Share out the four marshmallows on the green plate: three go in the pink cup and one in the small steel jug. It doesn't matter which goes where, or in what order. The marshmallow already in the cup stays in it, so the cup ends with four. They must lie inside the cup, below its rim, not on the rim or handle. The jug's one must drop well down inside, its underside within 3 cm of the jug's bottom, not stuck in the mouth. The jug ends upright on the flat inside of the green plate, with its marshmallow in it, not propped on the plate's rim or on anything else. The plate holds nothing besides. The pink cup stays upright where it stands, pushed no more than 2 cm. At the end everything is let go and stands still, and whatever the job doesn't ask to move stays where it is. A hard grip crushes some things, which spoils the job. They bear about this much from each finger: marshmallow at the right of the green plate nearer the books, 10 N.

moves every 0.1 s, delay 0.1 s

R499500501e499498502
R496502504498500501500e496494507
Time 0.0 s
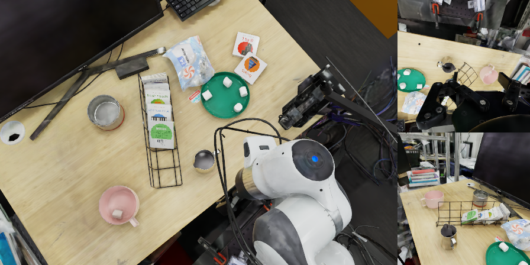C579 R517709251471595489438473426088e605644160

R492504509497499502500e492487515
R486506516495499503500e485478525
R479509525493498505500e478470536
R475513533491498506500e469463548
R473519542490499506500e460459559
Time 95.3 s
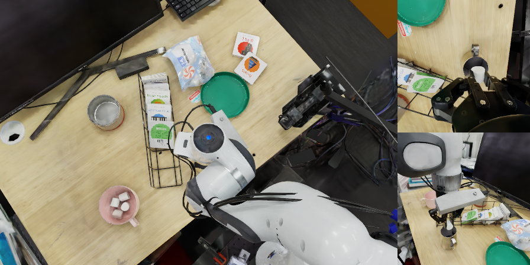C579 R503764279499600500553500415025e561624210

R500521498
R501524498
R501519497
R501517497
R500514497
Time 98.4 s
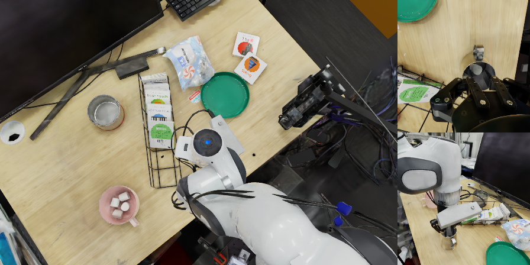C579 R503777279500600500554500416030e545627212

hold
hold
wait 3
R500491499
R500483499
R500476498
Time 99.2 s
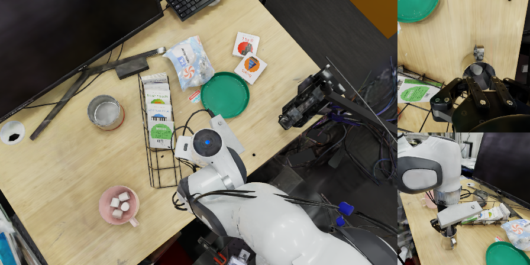C579 R503775280500600502554501416030e548626212

R500473496
R501479495497501501500
R503486496497501500500
R505493496497501499500
R506498497
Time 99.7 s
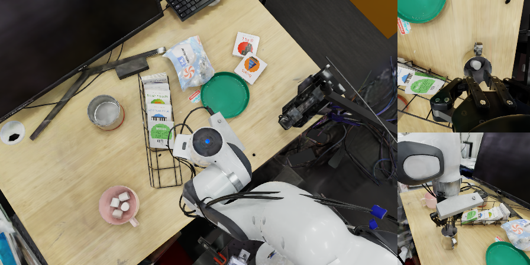C579 R502768279498600502554503416030e556625211

R506500497
R506500498
R504500499
R502499500
hold
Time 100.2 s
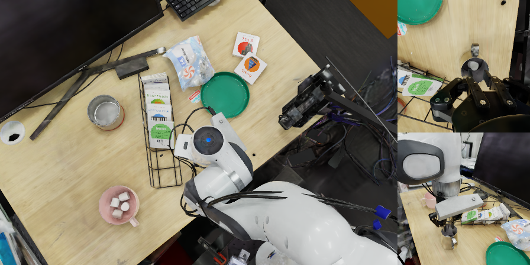C579 R504769279500600500553500415030e557625211

R498498501
R498498501
R498499502
hold
hold
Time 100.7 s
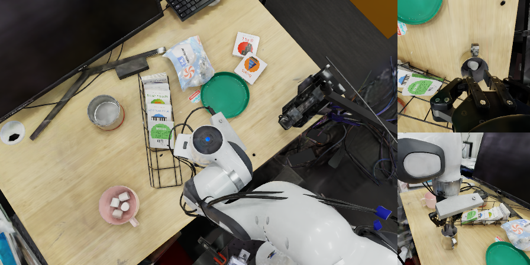C579 R503768279500600500554500416030e557625211

hold
hold
hold
R500501500500500500540
R500501500500500500540
R500501500500500500540
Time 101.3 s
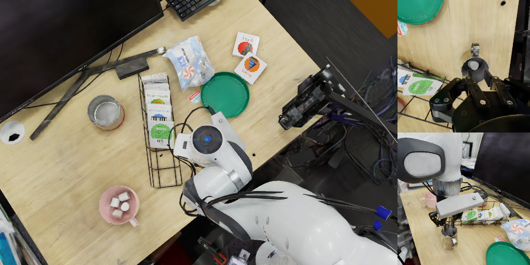C579 R503768279500600500554500416042e557625211

R500501500500500500540
R500501500500500500536
R500501500500500500527
R500501500500500500518
R500501500500500500509
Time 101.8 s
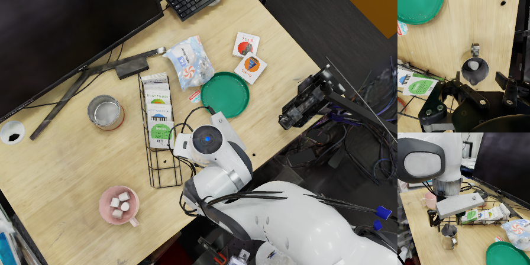C579 R503768279500600500554500416088e557625211

hold
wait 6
R499508501
R499514501
R499515502
R498517504
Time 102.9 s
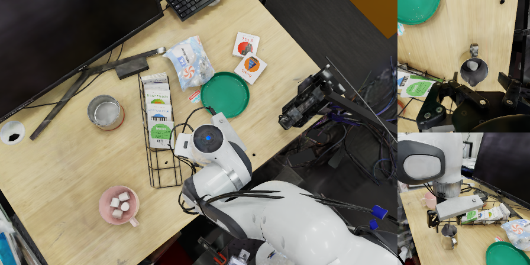C579 R504770278500600498553498415088e554625211

R497516504
R497515505
R497513505503499500500
R497509506503499501500
R496509506503499501500
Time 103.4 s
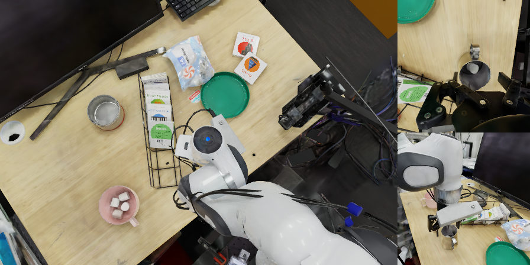C579 R504775278501600498552498415088e547626212

R496509505
R496509505
R497507505
R497504506
R497502506
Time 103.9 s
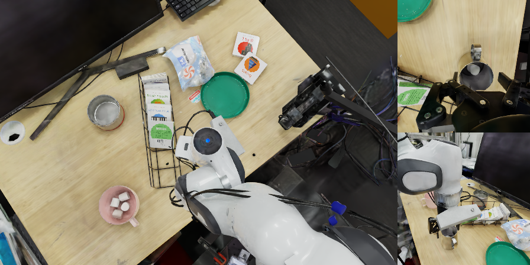C579 R504778278500600498552498415088e543627212

R497500506
R497500506
R497500505
R498500504
R499500502
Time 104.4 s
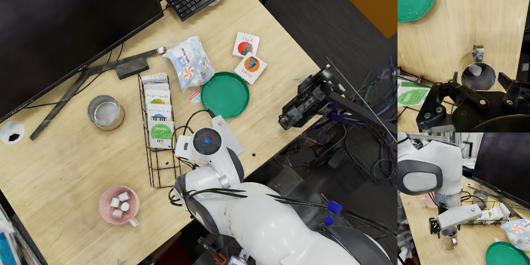C579 R503778279500600500553500415088e542627212

hold
hold
hold
hold
R500500499500500500460
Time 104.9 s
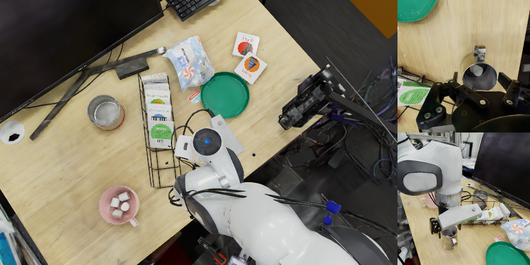C579 R503778280500600501553501415088e542628212

R500500499500500500460
R500500500500500500460
R501500500500500500460
R501500500500500500460
R501500500500500500460
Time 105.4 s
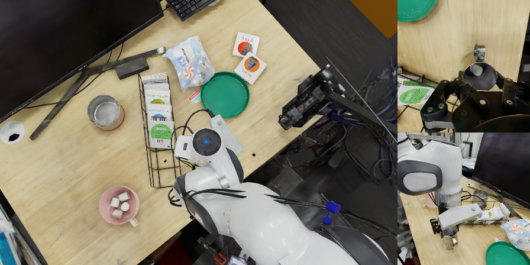C579 R503778280500600501554501416071e542628212

R501500500500500500460
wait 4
R501490500
R501481500
R502464503
R500450503
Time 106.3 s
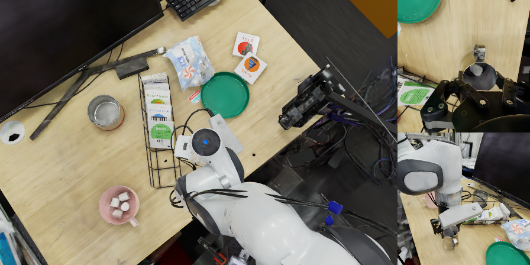C579 R504776281502600503555501416071e545627212

R501454503497502502490
R502463504497502503490
R506475505497502502490
R507484506497502500490
R508488507
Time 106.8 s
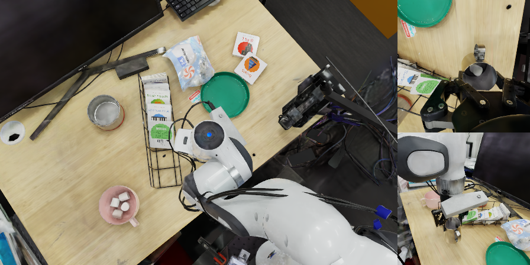C579 R503766283498600502554502416071e557625211

R507490507
R506491505
R505492504
R505493502
R505493502
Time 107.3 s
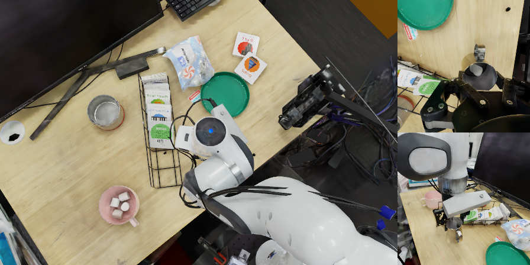C579 R503765284498600502553502416071e557625211

R505493502
R504494502
R503495501
R501496500
R501498499
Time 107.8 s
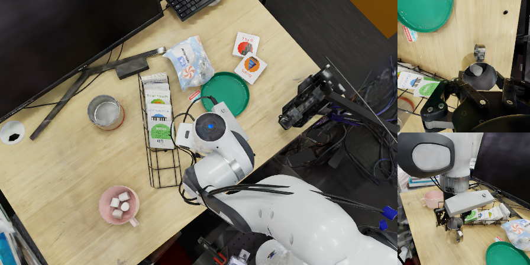C579 R505764285500600500553500415071e558625211

R500499498
hold
hold
hold
R500501498
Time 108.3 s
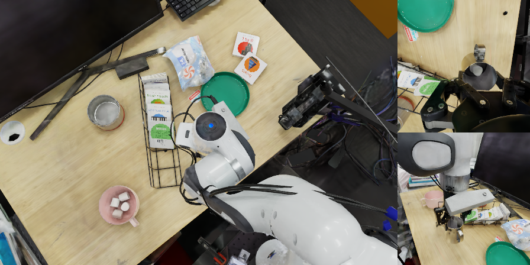C579 R505763285500600500554500416071e559625211

R500501498
R500501498
hold
hold
hold
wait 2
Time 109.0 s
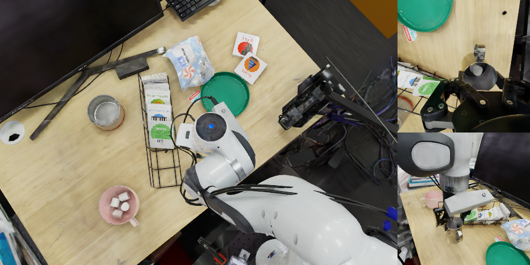C579 R505764285500600499554500416071e559625211

R503500514
R507500527
R511501541
R514502552
R515503557
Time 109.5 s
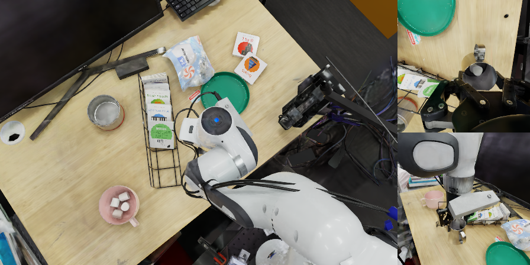C579 R507763291497600499552501415071e556625212

R511504545501498496490
R510505545501498496490
R509505546501498496490
R511505552500498497490
R509505543500498497490
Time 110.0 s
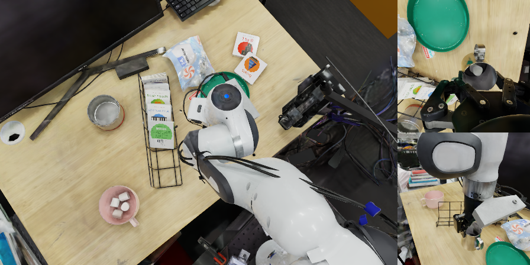C579 R513762306497600501552502415071e546628216

R508506544500498497490
R506506546499498497490
R507506551499498498490
R505507542499497498490
R505509544500497498490
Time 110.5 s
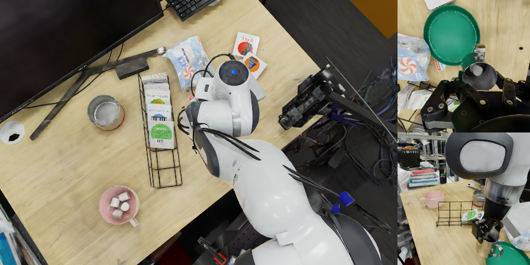C579 R518761320499600501552501414071e536632222

R504511545499497498490
R505512550
R503511541
R502520538
R499527532
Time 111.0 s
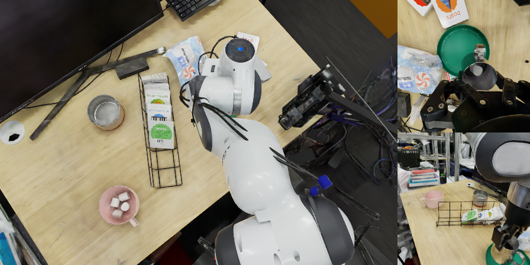C579 R523762333500600501552501414071e530638229

R497531529
R497531527
R496526521
R494525515
R493524510
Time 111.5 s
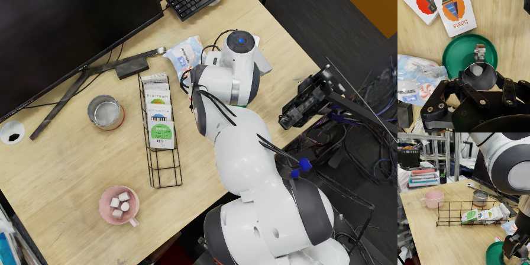C579 R525768340501600501552500414071e526644236

R492523507499498501490
R492522506
R492519506
R493519506500497502490
R493520507500497502490
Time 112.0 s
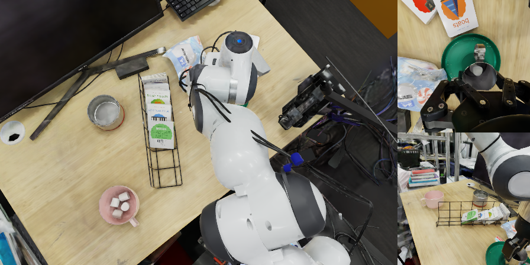C579 R525772340501600499552499414071e525647238

R494521507501497501490
R494518508
R494516508
R493514509
R494513509
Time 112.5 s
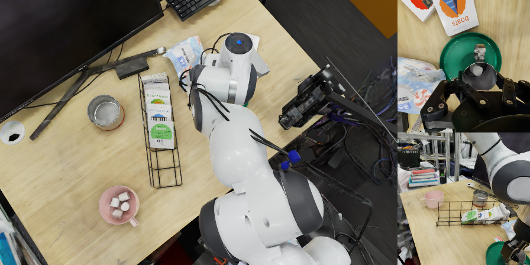C579 R525774340501600498552498415071e524648239

R494513509
R494513508
R496512507
R498509505
R499505504
